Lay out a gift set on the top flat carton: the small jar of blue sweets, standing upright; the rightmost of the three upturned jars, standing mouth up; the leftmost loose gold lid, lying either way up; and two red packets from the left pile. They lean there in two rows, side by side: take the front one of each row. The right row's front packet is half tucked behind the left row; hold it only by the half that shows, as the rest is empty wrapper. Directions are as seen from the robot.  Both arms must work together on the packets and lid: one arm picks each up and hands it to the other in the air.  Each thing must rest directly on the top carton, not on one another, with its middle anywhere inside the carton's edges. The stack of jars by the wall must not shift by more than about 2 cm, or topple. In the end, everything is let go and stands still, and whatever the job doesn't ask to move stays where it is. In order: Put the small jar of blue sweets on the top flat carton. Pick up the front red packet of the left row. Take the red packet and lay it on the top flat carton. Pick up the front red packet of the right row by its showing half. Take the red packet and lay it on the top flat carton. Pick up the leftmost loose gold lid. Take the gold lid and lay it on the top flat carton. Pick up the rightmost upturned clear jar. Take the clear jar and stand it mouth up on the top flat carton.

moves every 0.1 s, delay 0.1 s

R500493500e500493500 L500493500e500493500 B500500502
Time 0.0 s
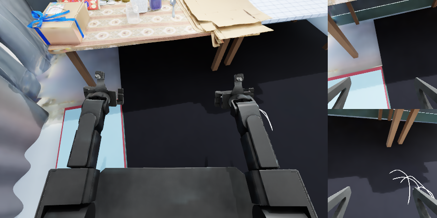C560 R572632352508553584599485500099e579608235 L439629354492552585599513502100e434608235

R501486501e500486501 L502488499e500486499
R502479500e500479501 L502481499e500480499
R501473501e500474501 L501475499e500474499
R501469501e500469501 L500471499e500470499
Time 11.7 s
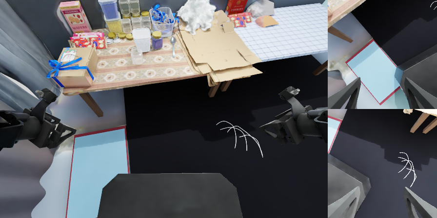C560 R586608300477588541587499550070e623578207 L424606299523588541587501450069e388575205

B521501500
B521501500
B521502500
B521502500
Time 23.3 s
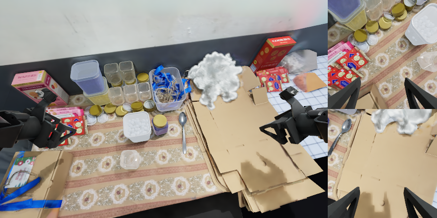C560 R588604301477588541586499550070e625575208 L426603298523588541587501450069e391572204

B521501500
B521501500
B521502500
B521502500
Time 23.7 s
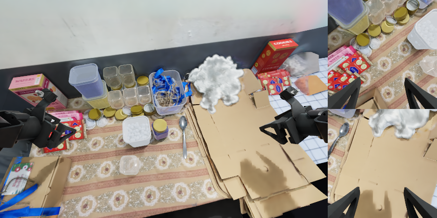C560 R586613300477588541586499551070e624583207 L424611298523588541587501451069e389580204

B521502500
B521502500
B521502500
B516501500
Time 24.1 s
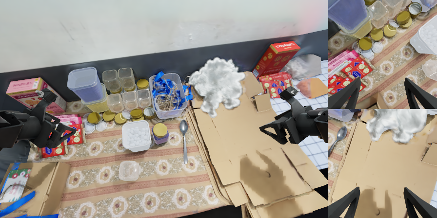C560 R585611301477588541586499551070e622581208 L423609298523588541587501451069e388578204

B511501500
B506501500
hold
hold
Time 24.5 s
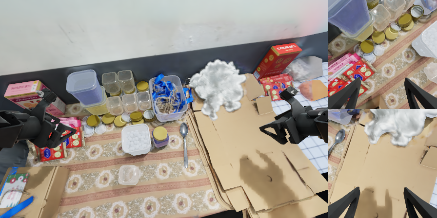C560 R586609301476588541586499552070e625579208 L424607296522588542588501452069e391576201

hold
R492500500501497501500 L499503500501502502500
R484502500501495501500 L498505500501505504500
R467505500500491501500e503499515 L494513497499510508500e484481506
R454503503502487501500e503502524 L490519496499514512500e480476509
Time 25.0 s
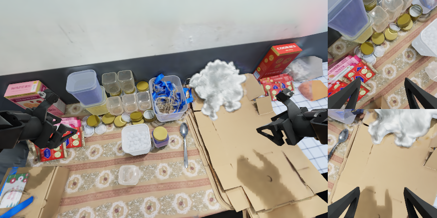C560 R580611300472588538583502556070e624580210 L425608296522587543583506445069e389574202

R447500504503484500500 L484523494498515515500
R448501505503484501500 L488526493497515513500
R442502504503484503500 L489526492497515513500
R443504503502485502500e488513535 L486523496499515514500
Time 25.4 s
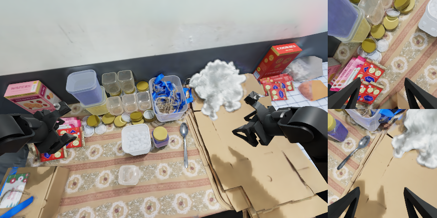C560 R558613300462586534568501573070e621584221 L421616294512591539564522427069e384568205

R444504504502485502500e488510538 L487521497499516514500
R447505504502484500500 L487520499499516514500
R445506504501485502500 L487518501500515513500
R444508504501485502500 L488519499500515513500
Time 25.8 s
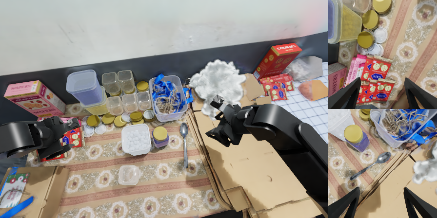C560 R535614300452584526550501587070e613590234 L417624293503593537539533414069e381565209

R448508505501486501500e476509539 L489520499500515512500
R448508505501486501500e476506541 L490520500499514511500
R453511504501487498500 L490520504499509509500
R454514502499489497500 L492521507499505505500
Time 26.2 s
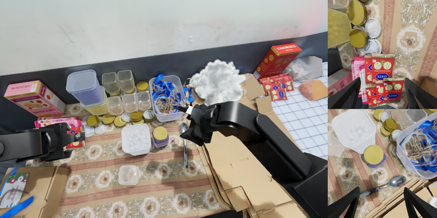C560 R514617300447583518532500595070e602595246 L414633293495592538515538409069e380565212

R463519499497493492500 L495523508
R473522499496497488500 L496524509
R482517499497499491500e484497523 L500520507
R488512500498499493500e493493522 L500514505
